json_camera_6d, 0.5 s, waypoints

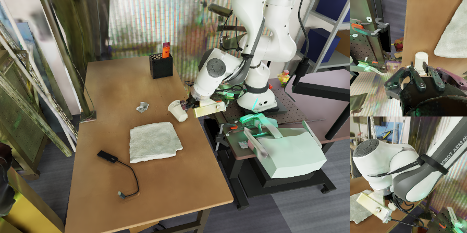R 71 -38 1024, -19 38 90, -93 23 -30, 36. Camera 764, 0 -73 -69
{"arm": {"position": [0.071, -0.038, 1.024], "rotation": [0.324, 0.895, -0.308, -0.926, 0.233, -0.296], "gripper": 0.036}}

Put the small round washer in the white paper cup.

{"arm": {"position": [0.222, 0.051, 1.054], "rotation": [0.123, 0.800, -0.588, -0.992, 0.080, -0.098], "gripper": 0.036}}
